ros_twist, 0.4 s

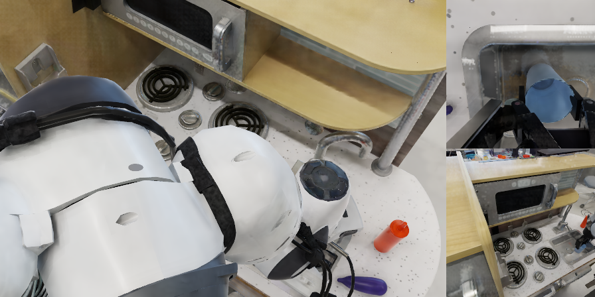R 547 -239 -18, -2 0 -100, -4 100 1, 48. Camera 222 -305 911, 41 30 -86, 59 -81 0

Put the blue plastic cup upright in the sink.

twist: {linear: {x: -0.001, y: 0.000, z: 0.000}, angular: {x: 0.00, y: 0.00, z: 0.00}}
gripper: {position: 0.008}
